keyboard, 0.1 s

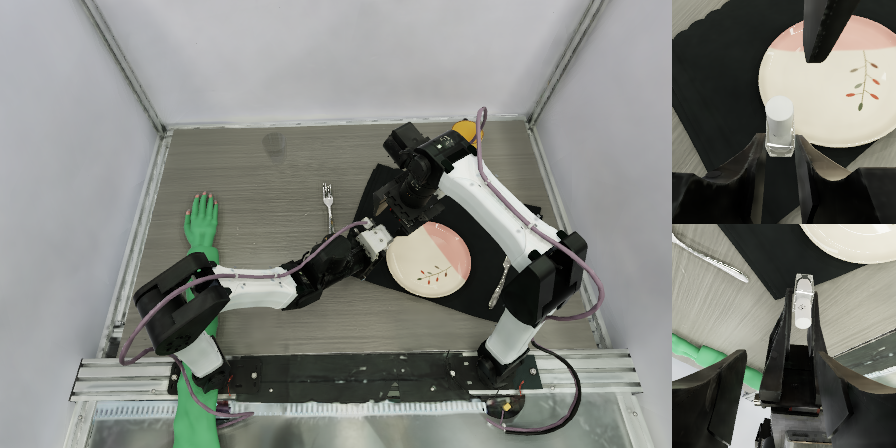R 95 743 436, -12 98 17, 60 21 -78, 53. L 76 837 418, 76 31 57, 56 14 -82, 20. Camera 945, -2 86 50, 100 3 0

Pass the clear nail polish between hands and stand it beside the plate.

L> x20
